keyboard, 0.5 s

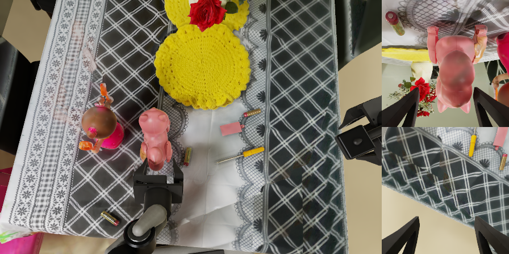R 342 543 138, -16 99 -7, -41 0 91, 61. L -34 705 119, 0 52 85, -100 1 -1, 60. Base. Camera 804, 5 96 28, 100 -5 0

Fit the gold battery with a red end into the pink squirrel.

L> a2 r21 s39
